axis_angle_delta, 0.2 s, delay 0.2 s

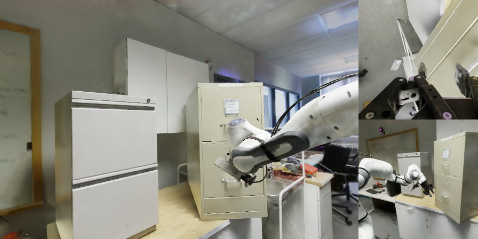R 551 -217 260, 26 -47 -84, 95 -4 32, 42. Camera 43 514 555, 81 -58 2, -58 -81 -3

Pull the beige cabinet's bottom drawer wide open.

position: 5.3 -2.0 0.6; rotation: -0.07 -0.63 -0.77 21.2; gripper: 3.5
